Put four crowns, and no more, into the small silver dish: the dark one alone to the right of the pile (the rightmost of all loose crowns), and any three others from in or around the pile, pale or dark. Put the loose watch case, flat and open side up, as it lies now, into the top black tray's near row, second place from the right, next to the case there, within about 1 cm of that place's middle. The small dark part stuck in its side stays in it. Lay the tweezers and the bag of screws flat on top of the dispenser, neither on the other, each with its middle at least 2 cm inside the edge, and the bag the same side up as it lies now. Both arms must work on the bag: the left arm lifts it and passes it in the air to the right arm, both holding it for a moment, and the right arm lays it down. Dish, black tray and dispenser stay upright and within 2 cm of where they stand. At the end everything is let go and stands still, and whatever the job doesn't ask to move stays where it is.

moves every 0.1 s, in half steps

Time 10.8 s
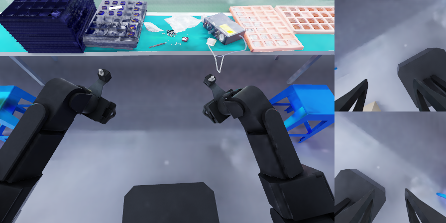C560 R537618320476589540580495560047e588604237 L448611314509594533589507454069e399588235

R483480477490482491491 L524472467488518503494e423406560
R477478479492482496494 L520474463487524509500
R477480483494486498500e559460551 L503470478492514508500
R496488492498490492500 L511484481494510504500e470446534
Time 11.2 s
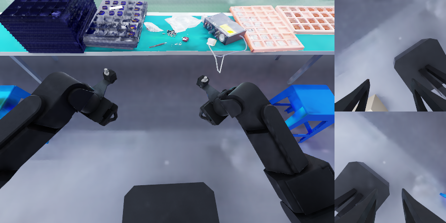C560 R530613311473592530575500567038e591598239 L450605306512597523585502447063e386572242

R502488494500488492494 L507486482496510504500e475452527
R492490490498492498494e539468534 L501486480494510504500
R494490490498492496500e542462540 L505484480494510504500
R502488492498490494500 L507486480494508502500e483460521
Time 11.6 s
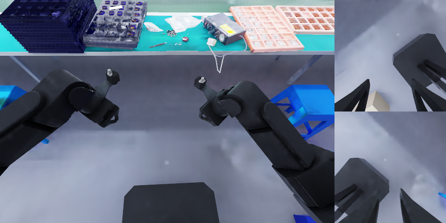C560 R529612309474593526571500570031e599592246 L452604303512598517582500443063e384566247

R496490492498490496500 L503484482496508504500
R494492490498492496500e528466535 L499486482496508504500
R500492494498494496500e536460540 L505490482496508502500e485462517
R510492500502494494500 L499492488e485466513
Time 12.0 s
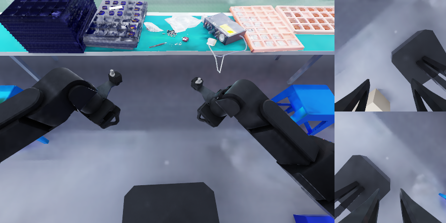C560 R527611307473594523569502573031e602588251 L453602301511598514580499440063e382561251

R508496500 L492492494
R506498498 L496496490
R508500498 L498498490
R508500498 L498498490
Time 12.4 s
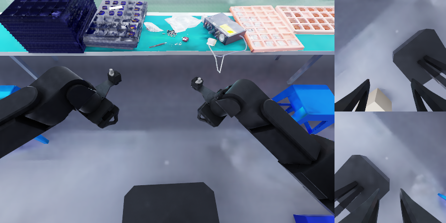C560 R527611307474594523568501573031e603588252 L452602301510598514580500440063e381559252

R508498500 L498498492
R504496502 L498498494
hold
hold
